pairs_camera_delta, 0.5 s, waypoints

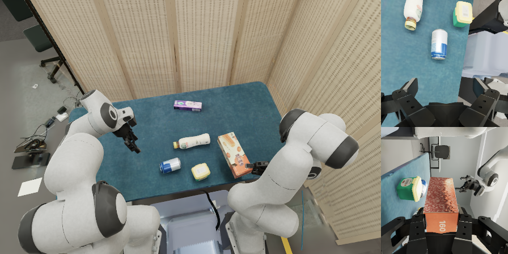R 282 201 1077, -100 -5 5, -1 -54 -84, 39. L -252 85 1032, 40 63 67, 34 58 -74, 85. Camera 1176, -2 -55 -83

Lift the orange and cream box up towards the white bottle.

R: position x=-71 y=-28 z=+10 rotation rx=-0.8 ry=+0.3 rz=+0.3 grip=-39 | L: position x=+6 y=-8 z=+17 rotation rx=-7.2 ry=+3.2 rz=-12.8
